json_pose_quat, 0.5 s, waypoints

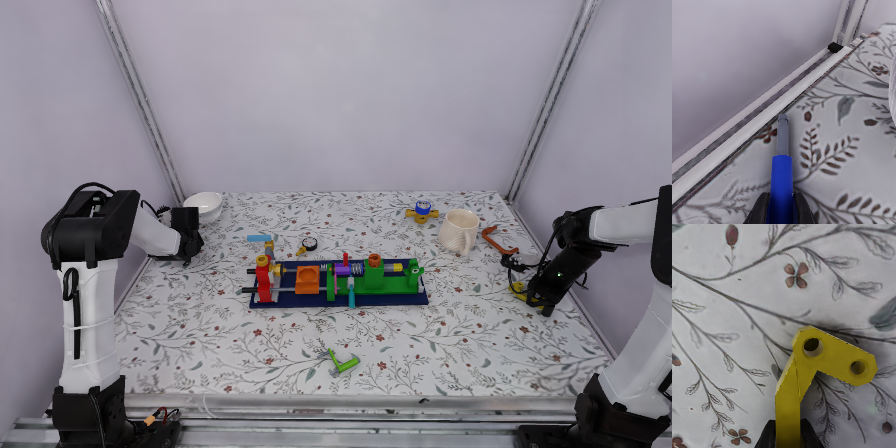R 304 -449 17, 7 14 -99, 67 -74 -5, 11. L 522 502 13, 64 58 -50, 67 -74 0, 12. Camera -173 6 660, 77 2 -64, 1 -100 -2
{"right": {"position": [0.304, -0.449, 0.017], "rotation": [0.052, -0.932, -0.354, -0.060], "gripper": 0.011}, "left": {"position": [0.522, 0.502, 0.013], "rotation": [0.181, -0.808, -0.311, -0.466], "gripper": 0.012}}

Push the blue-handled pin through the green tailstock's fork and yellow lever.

{"right": {"position": [0.312, -0.434, 0.036], "rotation": [0.053, -0.936, -0.344, -0.059], "gripper": 0.000}, "left": {"position": [0.495, 0.457, 0.071], "rotation": [0.161, -0.812, -0.311, -0.466], "gripper": 0.000}}
